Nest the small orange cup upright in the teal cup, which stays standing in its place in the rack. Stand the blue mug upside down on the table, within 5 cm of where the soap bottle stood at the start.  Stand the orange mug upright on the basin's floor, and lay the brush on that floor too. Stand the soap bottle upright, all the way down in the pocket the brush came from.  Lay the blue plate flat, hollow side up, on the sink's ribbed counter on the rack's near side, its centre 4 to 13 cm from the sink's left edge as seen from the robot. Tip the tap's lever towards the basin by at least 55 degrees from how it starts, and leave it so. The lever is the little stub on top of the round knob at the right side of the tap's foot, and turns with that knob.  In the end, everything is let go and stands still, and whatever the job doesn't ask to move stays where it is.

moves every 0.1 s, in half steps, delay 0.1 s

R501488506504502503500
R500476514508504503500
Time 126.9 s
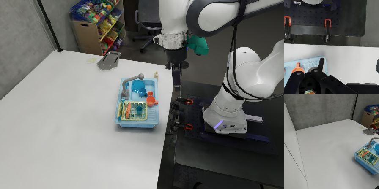C550 R534618357519596478479482404088e638531356

R501476543511508504500
R502480571514510502500
R506496592514512500500
R507512601512510500500
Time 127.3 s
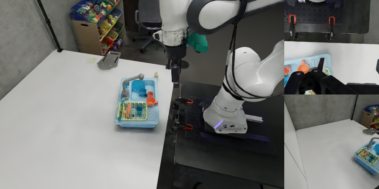C550 R533617362517597481477486404088e638531356

R507522601511508498500
R503534600509506497500
R499544599509504497500
R499550599509502497500
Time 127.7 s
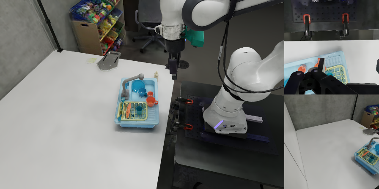C550 R534620377517597486471491405088e635530354

R499540575506500499500
R497542573506500501495
R495546576508502503494
R495552586509502506495
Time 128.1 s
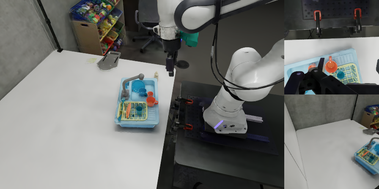C550 R533626388517598488470494405084e630527355

R497544573507502505500
R496548570507500507494
R491552572506500509494
R488560579508500514494
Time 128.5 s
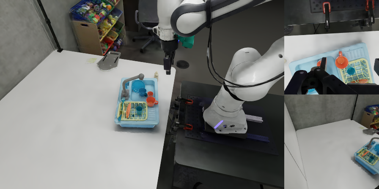C550 R531632398513599491468496405076e625525357

R492552566506500511500
R491558561506502513494
R485564560507502516494
R481572564509502518495
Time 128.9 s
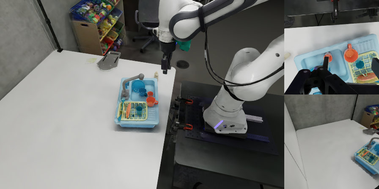C550 R528640407505600493466495406070e620524359

R489560553508500514500
R483566548506500511494
R476568546506500511494
R467578547508500514494
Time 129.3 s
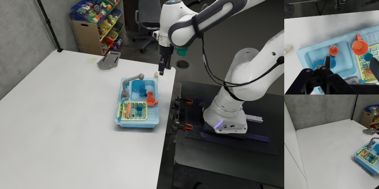C550 R524649414498600497465496406066e613522363

R475566536505500509500
R471572527503502507494
R464574522501502504494
R455582523503504505495
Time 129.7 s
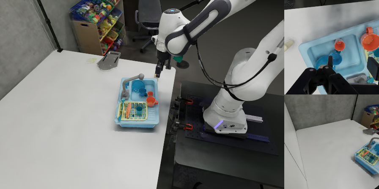C550 R520659418493600500464497407058e601521368

R455586523
R457582523502504498500
R464574522
R472550519
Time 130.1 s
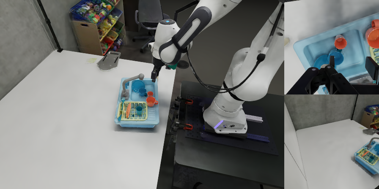C550 R515670420492600501461498408058e588523373

R477540516
R479532513502500500500
R480528511
R481526507502500500500
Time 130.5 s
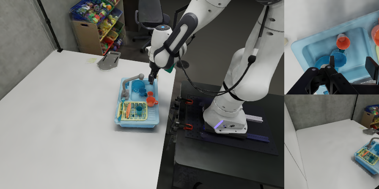C550 R513676421493600501461498408058e579525375

R483520505
R485520503502500502500
R487520502
R490520500502502502500
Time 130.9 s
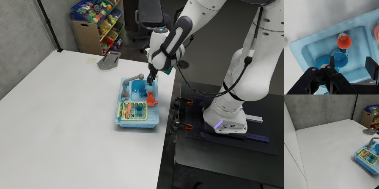C550 R512679422493600502460499408058e574526376

R492522501
R492516501
R492510501
R491504503
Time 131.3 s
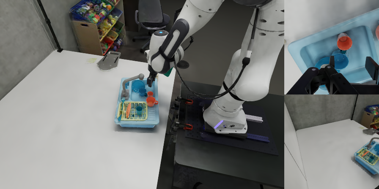C550 R512681422493600503459500409058e572527376

R491500503
R492500501
R494500501
hold
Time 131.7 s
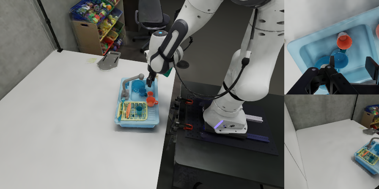C550 R511681422493600503459499409058e571527377

hold
hold
hold
hold
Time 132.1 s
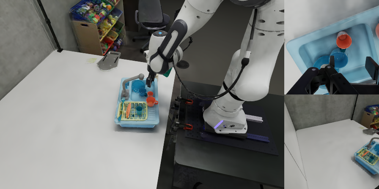C550 R510682422493600503459499409058e571527377

hold
hold
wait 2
R488514508503500505500
R477526516507500507500
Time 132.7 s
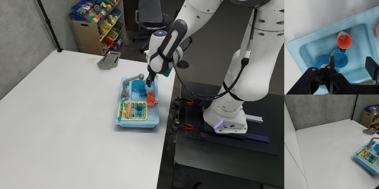C550 R510682422492600503459499409058e570528377

R481552513505500505500
R488574508
R498590502498498498500
R502592500
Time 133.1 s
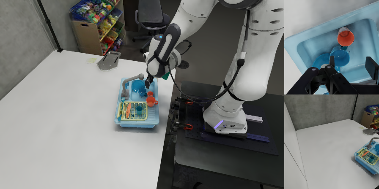C550 R508687423489599505459500409058e565531380

R504576503497498495500
R502564502
R500550500
R498542498498500498500
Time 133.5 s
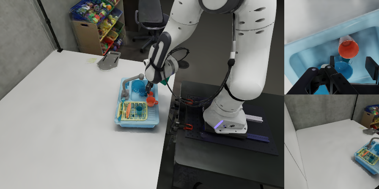C550 R509699423491600503460499408058e557537386

R500528498
R500524500
R500520500
R502520500
